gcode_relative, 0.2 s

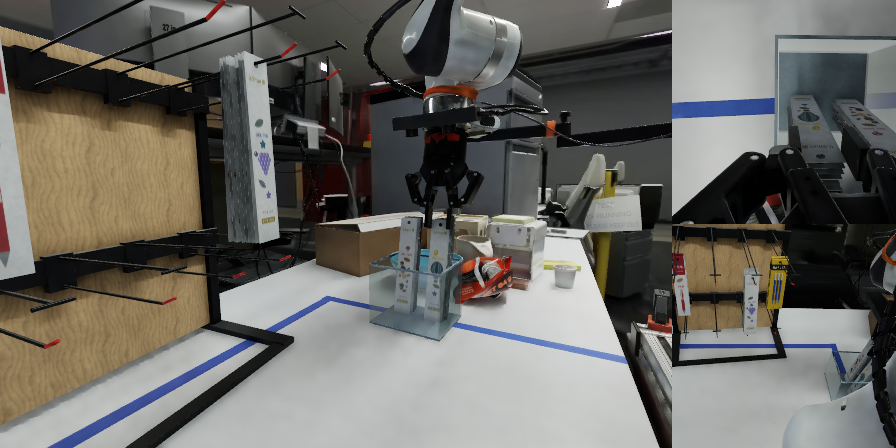R 367 -212 183, 0 20 -98, 100 -6 -1, 33. Camera 191 398 267, 54 -83 -13, -84 -54 -2

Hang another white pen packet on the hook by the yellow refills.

G91 G1 X0.0 Y0.0 Z0.0 A0.0 B0.0 C0.0 S0.6
